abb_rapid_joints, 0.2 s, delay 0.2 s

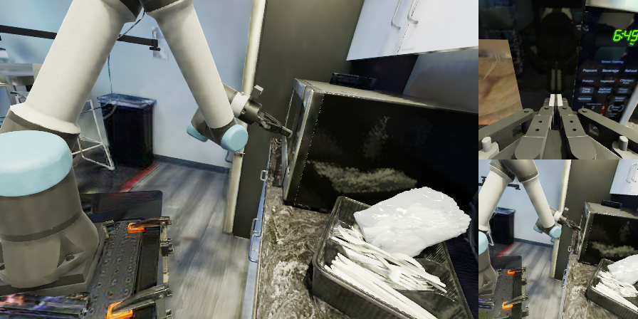R joints -158 -61 120 -210 -135 21, 579 194 196, 84 -42 -34, -45 -89 1, 1. Camera 221 -392 382, 31 86 -41, 95 -28 12
MoveAbsJ [-157.6,-61.1,120.1,-209.9,-135.1,21.3], vmax, fine, tool0;
g_MoveTo 1.1;

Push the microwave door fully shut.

MoveAbsJ [-157.9,-60.9,119.8,-210.0,-134.9,21.2], vmax, fine, tool0;
g_MoveTo 0.0;
